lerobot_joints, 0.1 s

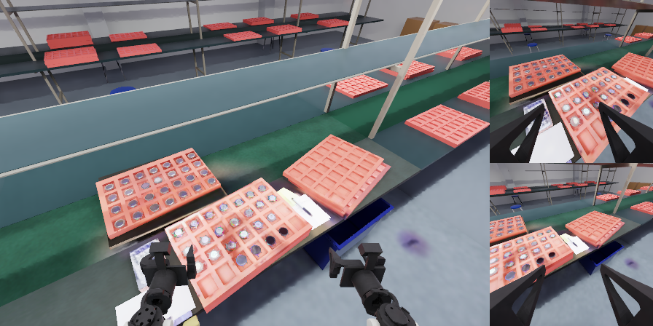R joints 30 -3 -3 126 -4 -27 1, 451 -246 329, 93 0 -36, 0 -100 -1, 90. L joints -30 2 3 -126 5 26 -1, 453 250 337, 94 2 -33, 3 -100 2, 89. Torso joints -55. Base. Camera 157 60 948, 74 -1 -68, -1 -100 1
{"right_j1.pos": 29.9, "right_j2.pos": -2.6, "right_j3.pos": -3.2, "right_j4.pos": 125.7, "right_j5.pos": -4.0, "right_j6.pos": -27.0, "right_j7.pos": 1.2, "right_grip.pos": 100, "left_j1.pos": -30.0, "left_j2.pos": 2.5, "left_j3.pos": 3.1, "left_j4.pos": -126.1, "left_j5.pos": 5.0, "left_j6.pos": 25.7, "left_j7.pos": -0.6, "left_grip.pos": 99, "t1.pos": -54.7, "forward.pos": 0.0, "left.pos": 0.0, "turn_left.pos": 0.0}

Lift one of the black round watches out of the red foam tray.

{"right_j1.pos": 29.9, "right_j2.pos": -2.6, "right_j3.pos": -3.2, "right_j4.pos": 125.7, "right_j5.pos": -4.0, "right_j6.pos": -27.0, "right_j7.pos": 1.2, "right_grip.pos": 99, "left_j1.pos": -30.0, "left_j2.pos": 2.5, "left_j3.pos": 3.1, "left_j4.pos": -126.1, "left_j5.pos": 5.0, "left_j6.pos": 25.7, "left_j7.pos": -0.6, "left_grip.pos": 99, "t1.pos": -54.7, "forward.pos": 5.6, "left.pos": -8.7, "turn_left.pos": 0.8}
